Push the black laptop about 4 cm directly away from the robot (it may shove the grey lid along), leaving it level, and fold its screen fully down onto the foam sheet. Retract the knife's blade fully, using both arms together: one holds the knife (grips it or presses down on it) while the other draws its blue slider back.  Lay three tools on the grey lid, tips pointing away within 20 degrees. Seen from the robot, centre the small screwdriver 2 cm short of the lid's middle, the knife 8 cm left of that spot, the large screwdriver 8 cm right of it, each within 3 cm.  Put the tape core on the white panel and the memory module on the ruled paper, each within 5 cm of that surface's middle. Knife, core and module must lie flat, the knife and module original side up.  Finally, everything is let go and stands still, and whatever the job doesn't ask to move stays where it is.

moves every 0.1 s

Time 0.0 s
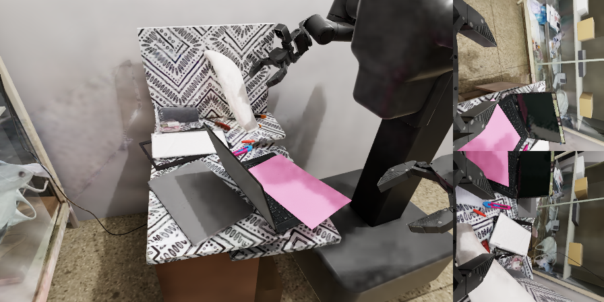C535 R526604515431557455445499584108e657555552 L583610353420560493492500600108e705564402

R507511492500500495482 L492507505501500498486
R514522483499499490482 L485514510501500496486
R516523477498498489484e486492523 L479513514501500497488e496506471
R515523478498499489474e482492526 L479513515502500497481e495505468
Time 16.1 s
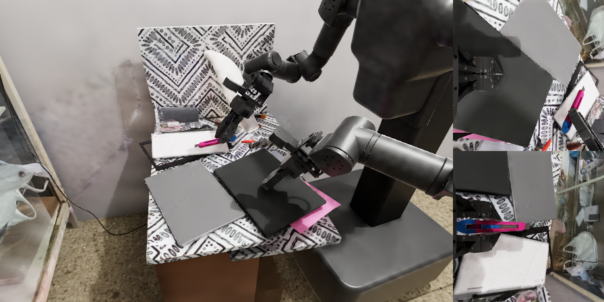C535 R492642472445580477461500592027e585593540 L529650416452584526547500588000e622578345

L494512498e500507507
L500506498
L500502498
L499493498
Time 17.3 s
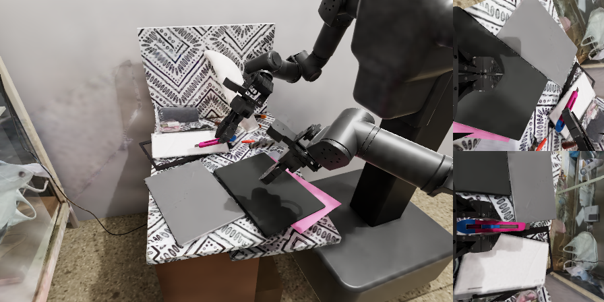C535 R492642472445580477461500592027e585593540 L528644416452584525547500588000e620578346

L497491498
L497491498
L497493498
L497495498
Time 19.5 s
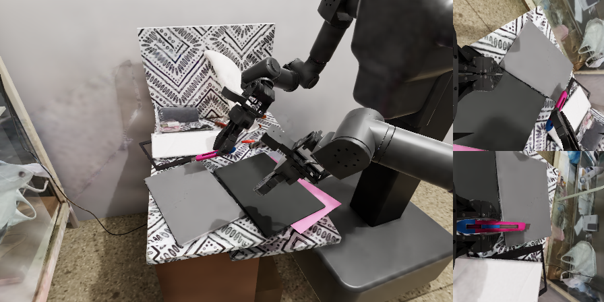C535 R491642450445580475458500591027e578596523 L521637395452584525547500588000e622568338

R500499473499498500490 L488498482501498500500
R499500468 L484499483503496500500
R499498460500498500490 L480498478503495501500e498504503
R499498474e487496488 L488499487502497501500e499505503
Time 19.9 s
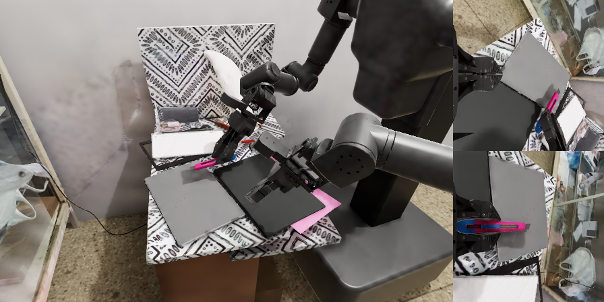C535 R491642439446580474457500590027e575596516 L516636389450583526544498590000e621568338

R499498474e486495490 L485502493504495500500
R498500471501498501490 L478504497506492500500
R500499460499497500490 L473504495506490501500
R499498473 L482503497504494501500
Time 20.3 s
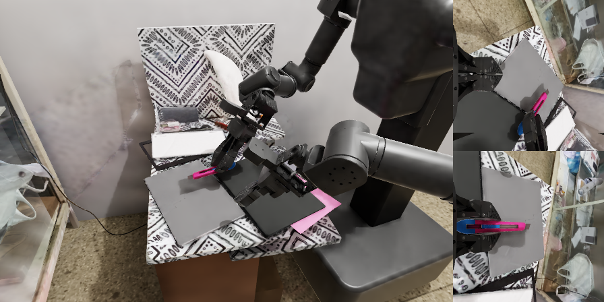C535 R491642426447580473455500589027e569594509 L507637386446580526534493594000e618571341

R499498474 L482505499505494500500
R498500469500499500490e483491484 L475505500506491501500
R500499460500498500490e479487480 L470505499507489501500
R498499476 L482504499505493500500
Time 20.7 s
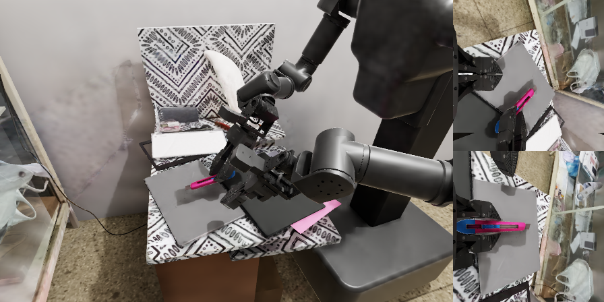C535 R490642415447580472454500589027e564591502 L497638385442577525523486596000e613575346

R497503476500498501490 L480505499506493500500
R494510471 L470504499507490502500
R496509470e485487481 L470505500507490501500e485514522
R494514474e483485483 L470505499508489501500e484513524
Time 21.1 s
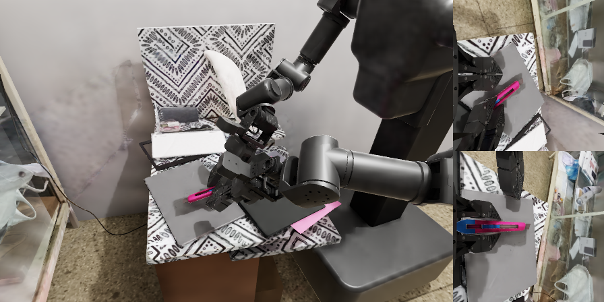C535 R488645404447580471453501588027e560587495 L486640385437574525512478597000e608579353

R488521478 L467506499509487501500
R490521482 L472507498507489500500
R496516488 L474509502506492500500
R497513494e493492494 L473510502505493501500
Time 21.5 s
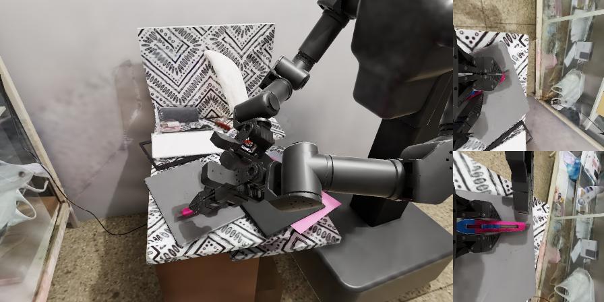C535 R485653398447580471453501588027e557583489 L474642385433571522498469595000e601581361

R499511497e492493498 L480511504504495501500
R498505500 L487512505502497500500
L491513506
L492512508
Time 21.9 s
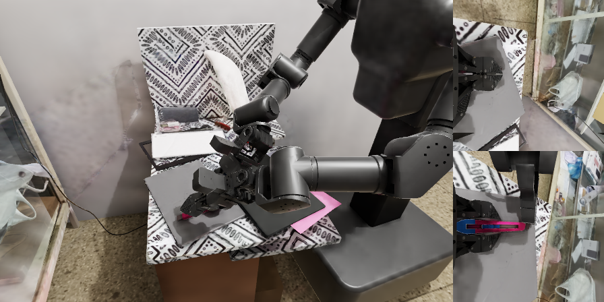C535 R485655398447580472453500588027e556582489 L469647386431570522495466594000e595581366

Re493495502 L494510506
Re491494503 L495508505
R498499501 L497505503
L499504502
